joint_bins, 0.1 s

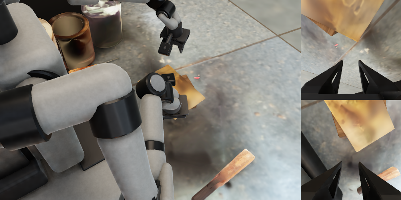R joints -3 36 -49 -135 -40 84 -56, 336 -52 153, 15 22 -96, 88 -47 3, 43. L joints -44 28 -46 -59 -59 -37 -55, 541 194 153, 15 -1 -99, -50 86 -8, 42. Camera -3 -469 947, 32 51 -80, 84 -54 -1

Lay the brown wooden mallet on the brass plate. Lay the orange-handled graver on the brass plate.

125 136 128 129 129 114 126 211 128 131 126 125 129 128 128 120
